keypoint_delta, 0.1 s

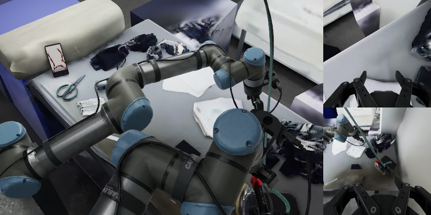R 213 685 397, 32 89 32, 68 1 -73, 88. L 400 1059 909, 23 97 5, 21 0 -98, 87. Camera 1098, 0 76 65, 100 0 0

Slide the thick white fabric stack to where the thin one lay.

L500519500501501496500501505
